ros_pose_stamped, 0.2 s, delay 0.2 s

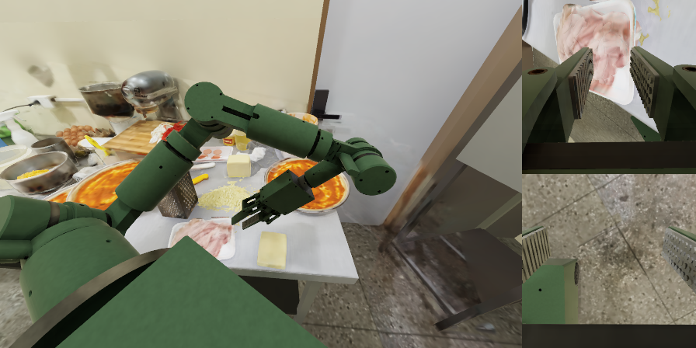R 371 -435 -85, 30 -1 -95, 1 -100 1, 85. L 324 265 83, -38 61 -69, 50 -49 -71, 31. Base. Head 35 38. Camera 99 34 504, 64 46 -62, 57 -82 -1
right_pose: {position: {x: 0.3707, y: -0.4348, z: -0.0849}, orientation: {x: 0.988, y: 0.007, z: 0.152, w: 0.005}}
right_gripper: {position: 0.0852}
left_pose: {position: {x: 0.3244, y: 0.2648, z: 0.0827}, orientation: {x: -0.861, y: -0.324, z: 0.077, w: 0.384}}
left_gripper: {position: 0.0312}
base: {forward: 0.0000, left: 0.0000, turn_left: 0.000}
head: {pan: 0.611, tilt: 0.662}

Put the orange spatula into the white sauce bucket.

right_pose: {position: {x: 0.3706, y: -0.4349, z: -0.0852}, orientation: {x: 0.988, y: 0.007, z: 0.152, w: 0.005}}
left_pose: {position: {x: 0.3303, y: 0.2663, z: 0.1062}, orientation: {x: -0.861, y: -0.325, z: 0.077, w: 0.385}}
left_gripper: {position: 0.0428}
head: {pan: 0.609, tilt: 0.660}
